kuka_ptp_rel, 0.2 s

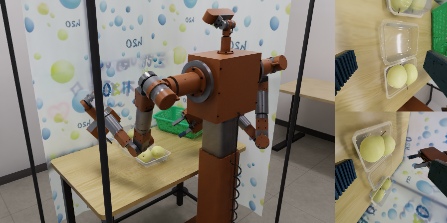R joints -112 111 -128 139 12 -85 34, 300 -8 167, 33 82 -47, 0 50 86, 87. L joints -115 -100 77 -110 -30 124 -11, 481 277 154, 17 -60 -78, -5 -79 61, 80. Camera -779 960 802, 72 -60 -34, -64 -77 0

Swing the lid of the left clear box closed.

R: GRIP(88.0)
L: PTP_REL {A1 -2.18, A2 0.78, A3 0.20, A4 9.60, A5 -0.74, A6 -0.71, A7 -0.25}
L: GRIP(79.6)
